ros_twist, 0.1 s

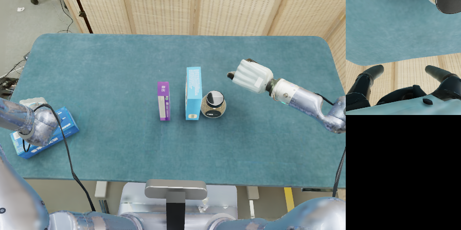R 499 -223 193, 61 -20 -77, 31 95 0, 66, tips 3 90 122, -9 145 136, -17 81 89, -32 82 77, -48 76 69. L 358 489 70, -14 -10 -98, 81 57 -17, 95, tips 15 73 135, 26 158 140, 39 79 103, 47 79 80, 66 76 77. Camera 7 -4 849, 46 3 -89, 4 -100 -1

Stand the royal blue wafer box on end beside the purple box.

right_twist: {linear: {x: 0.000, y: 0.000, z: 0.000}, angular: {x: 0.00, y: 0.00, z: 0.00}}
right_gripper: {position: 0.074}
right_thumb: {thumb_x: 0.000, thumb_y: 0.000, thumb_z: 0.000}
right_index: {index_x: 0.000, index_y: 0.000, index_z: 0.000}
right_middle: {middle_x: 0.000, middle_y: 0.000, middle_z: 0.000}
right_ring: {ring_x: 0.000, ring_y: 0.000, ring_z: 0.000}
right_little: {little_x: 0.000, little_y: 0.000, little_z: 0.000}
left_twist: {linear: {x: -0.030, y: -0.018, z: -0.021}, angular: {x: 0.00, y: 0.00, z: 0.00}}
left_gripper: {position: 0.103}
left_thumb: {thumb_x: 0.000, thumb_y: 0.000, thumb_z: 0.000}
left_index: {index_x: 0.000, index_y: 0.000, index_z: 0.000}
left_middle: {middle_x: 0.000, middle_y: 0.000, middle_z: 0.000}
left_ring: {ring_x: 0.000, ring_y: 0.000, ring_z: 0.000}
left_little: {little_x: 0.000, little_y: 0.000, little_z: 0.000}
